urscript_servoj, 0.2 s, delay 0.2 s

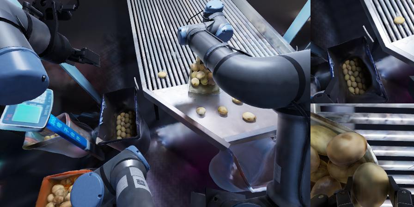R joints -71 -135 -64 -71 90 -94, 773 -122 88, 0 0 -100, 93 38 0, 46. L joints -45 -53 -111 -85 70 41, 370 306 418, 46 -2 -89, -1 -100 2, 87. Camera 67 -1 755, 47 14 -87, 16 -98 -7
servoj([-1.2315, -2.3510, -1.1168, -1.2468, 1.5718, -1.6326]) # right
rq_move(122) # right
servoj([-0.7859, -0.9332, -1.9453, -1.4897, 1.2270, 0.7086]) # left
rq_move(0) # left

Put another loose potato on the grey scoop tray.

servoj([-1.2313, -2.3543, -1.1227, -1.2365, 1.5711, -1.6320]) # right
rq_move(240) # right
